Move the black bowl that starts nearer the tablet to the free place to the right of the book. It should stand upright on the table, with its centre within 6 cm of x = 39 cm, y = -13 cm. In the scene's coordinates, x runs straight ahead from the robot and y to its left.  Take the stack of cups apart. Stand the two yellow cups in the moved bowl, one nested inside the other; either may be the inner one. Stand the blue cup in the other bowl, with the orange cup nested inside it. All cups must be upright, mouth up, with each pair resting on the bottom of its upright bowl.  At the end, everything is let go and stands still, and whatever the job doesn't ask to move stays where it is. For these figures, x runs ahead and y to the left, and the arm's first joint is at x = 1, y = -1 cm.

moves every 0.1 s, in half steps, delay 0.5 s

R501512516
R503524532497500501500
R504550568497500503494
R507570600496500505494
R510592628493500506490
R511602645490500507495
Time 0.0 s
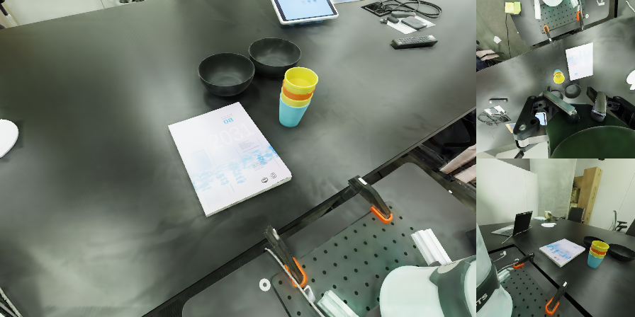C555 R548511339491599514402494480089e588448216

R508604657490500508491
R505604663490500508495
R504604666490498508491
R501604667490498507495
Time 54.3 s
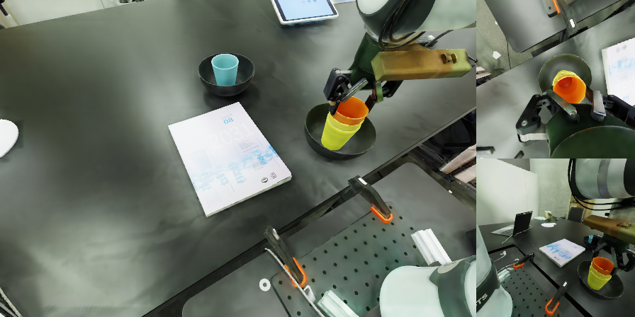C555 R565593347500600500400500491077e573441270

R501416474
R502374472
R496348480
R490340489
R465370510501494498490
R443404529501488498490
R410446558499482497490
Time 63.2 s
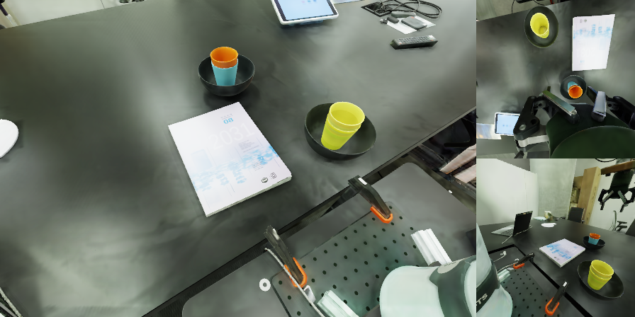C555 R523546384502600502407503464089e564444277

R498492490494500504500
R498492490494500504500
R499492493496500505500
R499492497
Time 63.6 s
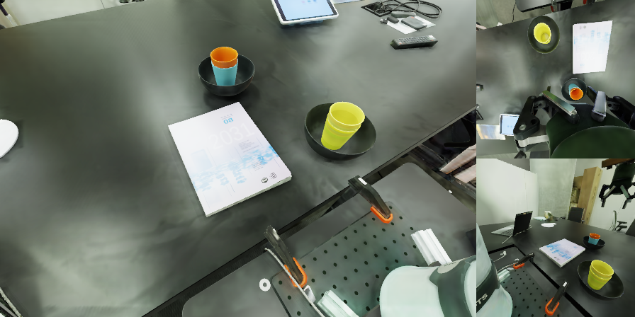C555 R526543380502600502406503465089e567442271

R498494499
R497496501
hold
hold
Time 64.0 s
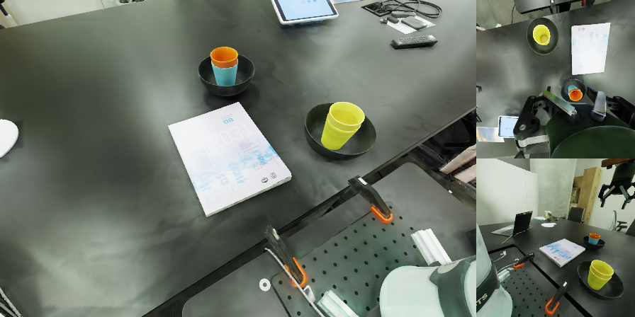C555 R526543379501600501406501465089e567442271

hold
hold
hold
hold
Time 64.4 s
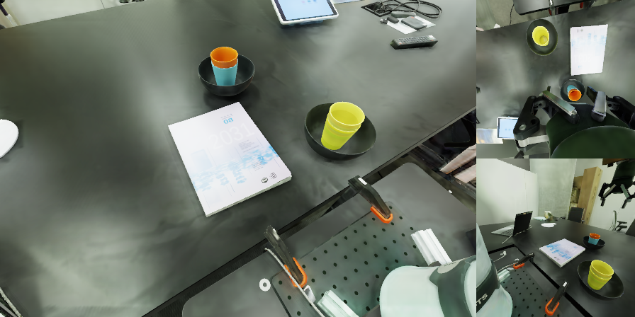C555 R526542378500600500406500465089e567442271

hold
hold
hold
hold
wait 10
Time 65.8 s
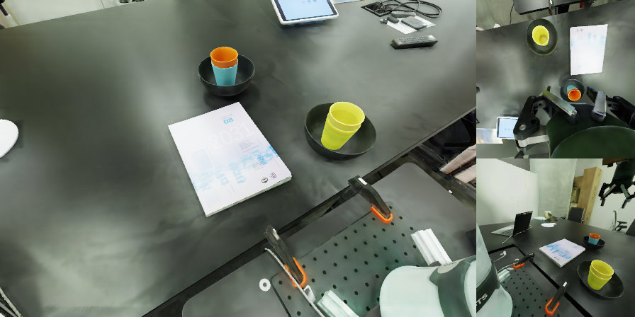C555 R526542379500600500406500465089e567442271

hold
hold
hold
hold
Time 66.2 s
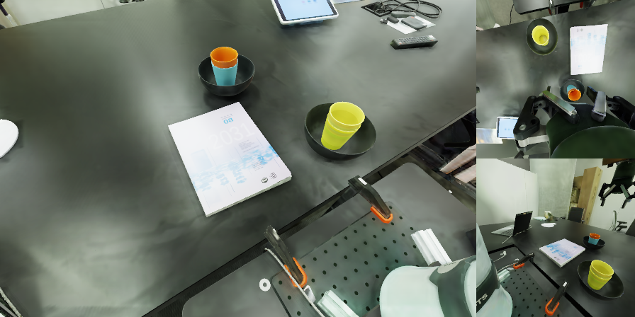C555 R526542379500600500406500465089e567442271

hold
hold
hold
hold
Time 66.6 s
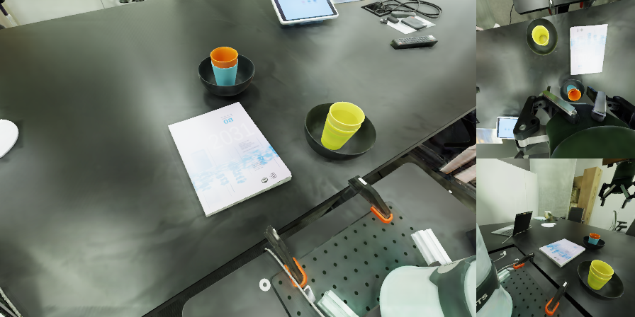C555 R526542379500600500406500465089e567442271

done
